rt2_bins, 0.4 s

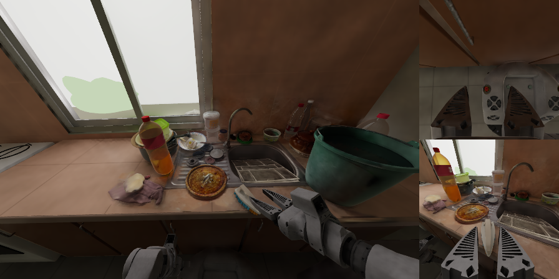R 314 -145 115, 77 40 -50, 45 -89 -1, 61. L 198 228 -304, 17 0 -98, 0 -100 0, 119. Base. Camera 50 28 556, 84 4 -55, 2 -100 -3

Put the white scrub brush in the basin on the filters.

0 154 143 97 128 128 129 125 128 128 128 128 128 128 3 128 128 128
